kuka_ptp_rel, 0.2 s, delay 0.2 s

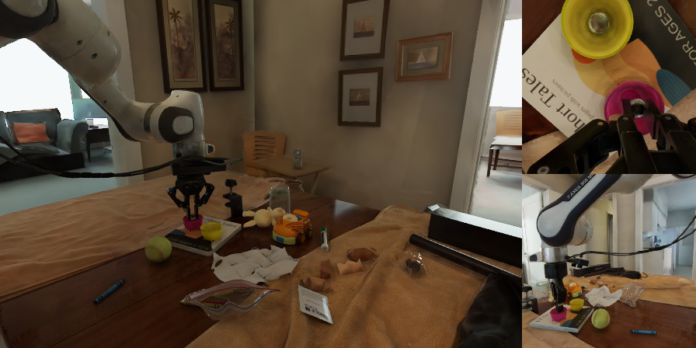R joints 37 40 -12 -92 10 130 -50, 617 311 62, -2 0 -100, -95 31 1, 18. Camera 207 -453 415, 64 72 -26, 75 -66 -1

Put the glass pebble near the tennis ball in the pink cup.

PTP_REL {A1 0.24, A2 -0.03, A3 -0.16, A4 -0.04, A5 -0.18, A6 0.03, A7 0.35}
GRIP(32.2)
